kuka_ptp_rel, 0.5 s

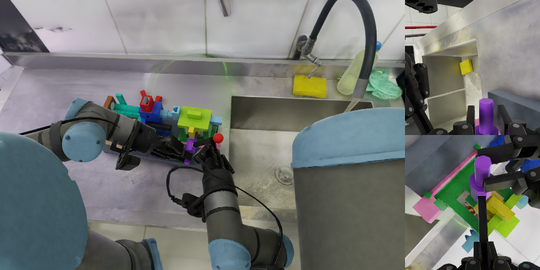R joints 0 -117 -150 31 20 -77, 385 41 394, 93 21 -29, 7 69 72, 10. L joints -66 -93 -137 -74 44 224, 364 112 341, -9 -80 -59, 6 59 -81, 27. Camera 73 10 1020, 47 8 -88, 9 -100 -4

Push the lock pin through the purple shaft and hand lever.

R: GRIP(0.1)
L: PTP_REL {A1 1.53, A2 1.10, A3 1.06, A4 -3.46, A5 0.86, A6 1.79}
L: GRIP(26.3)
